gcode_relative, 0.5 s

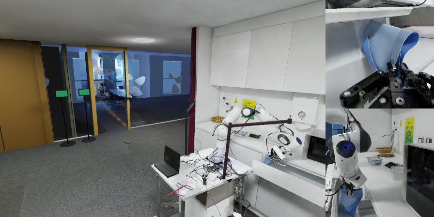R 304 -386 -11, 1 64 -77, 6 77 64, 9. Camera -1462 -1264 862, 47 85 -22, 87 -49 0

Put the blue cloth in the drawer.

G91 G1 X4.5 Y-65.8 Z-51.0 A-0.1 B-0.3 C-0.1 S0.0
